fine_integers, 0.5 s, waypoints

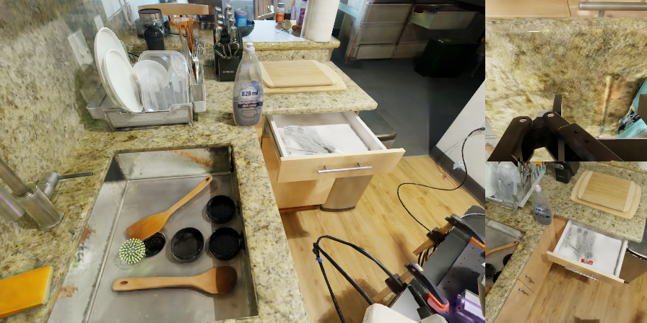R 177 544 71, 12 39 -91, -89 45 8, 77. Camera 263 614 504, 58 -44 -68, -59 -80 2
17655,54390,7136,-14482,23951,4013,7672

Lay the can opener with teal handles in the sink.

11745,58507,7536,-14257,23693,4567,7981
